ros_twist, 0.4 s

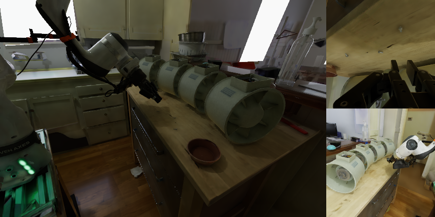R 516 -145 70, 40 -61 -68, 84 55 0, 21. Camera 141 -597 321, 60 66 -45, 75 -66 3

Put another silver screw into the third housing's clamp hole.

twist: {linear: {x: -0.014, y: 0.019, z: -0.118}, angular: {x: 0.00, y: 0.00, z: 0.00}}
gripper: {position: 0.020}
